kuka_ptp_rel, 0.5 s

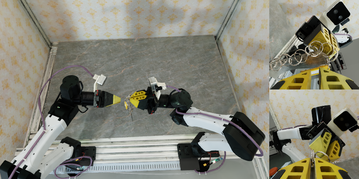R joints 45 70 26 69 -45 39, 145 8 322, -4 95 30, 92 15 -35, 3. L joints -20 50 40 -5 68 -52, 153 68 305, -3 -99 -10, -41 -8 91, 9. Camera -170 -3 975, 48 0 -88, -3 -100 -2

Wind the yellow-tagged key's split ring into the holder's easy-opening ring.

R: PTP_REL {A1 -0.09, A2 0.28, A3 0.19, A4 0.23, A5 -0.04, A6 0.16}
R: GRIP(0.0)
L: PTP_REL {A1 -0.02, A2 1.57, A3 1.02, A4 0.71, A5 0.43, A6 -0.21}
L: GRIP(8.2)
